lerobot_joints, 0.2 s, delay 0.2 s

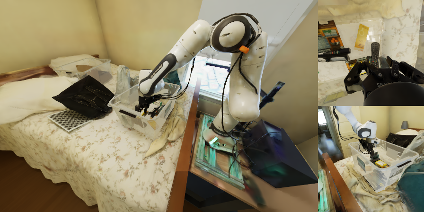R joints 0 23 8 -125 15 147 3, 561 101 139, 1 20 -98, 15 97 20, 67. Camera 223 556 679, 31 -72 -63, -89 -44 7
{"j1.pos": -0.4, "j2.pos": 23.1, "j3.pos": 7.8, "j4.pos": -124.7, "j5.pos": 15.5, "j6.pos": 147.1, "j7.pos": 3.1, "grip.pos": 77}

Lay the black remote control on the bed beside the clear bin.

{"j1.pos": -0.7, "j2.pos": 24.9, "j3.pos": 8.0, "j4.pos": -123.1, "j5.pos": 16.5, "j6.pos": 148.7, "j7.pos": 2.6, "grip.pos": 76}
